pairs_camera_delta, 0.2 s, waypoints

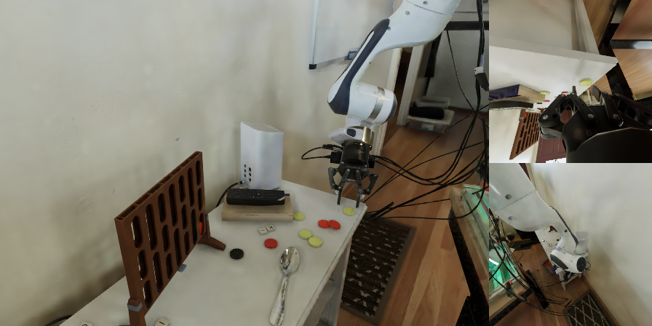R 291 110 899, -24 92 -30, 94 14 -32, 46. Camera 507, 0 -91 -42

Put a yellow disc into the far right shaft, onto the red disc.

position x=+5 y=+11 z=+0 rotation rx=-0.1 ry=+0.3 rz=+0.2 grip=+1
